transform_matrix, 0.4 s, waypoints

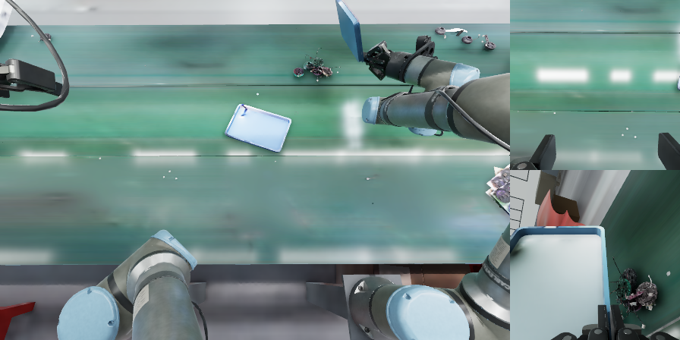R 748 -355 155, 76 51 -41, -18 -43 -88, 6. L 370 387 417, 46 0 -89, 3 -100 1, 88. Camera 75 8 749, 40 0 -92, 0 -100 0
right matrix: 0.628 -0.185 0.756 0.748 -0.742 -0.434 0.511 -0.355 0.234 -0.882 -0.410 0.155; gripper: 0.006
left matrix: 0.888 0.026 0.458 0.370 0.027 -1.000 0.004 0.387 0.458 0.008 -0.889 0.417; gripper: 0.088

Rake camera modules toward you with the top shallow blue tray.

right matrix: 0.248 -0.419 0.873 0.799 -0.945 0.095 0.314 -0.454 -0.215 -0.903 -0.373 0.171; gripper: 0.000
